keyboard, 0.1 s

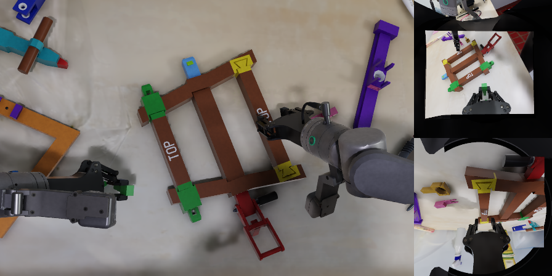R 265 780 234, -19 87 46, -93 0 -37, 39. L 5 761 98, 78 61 13, -4 26 -97, 15. Camera 848, 18 96 23, 98 -18 0

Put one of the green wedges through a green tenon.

L> d12 r2 s3 k1 q2 l4 x15
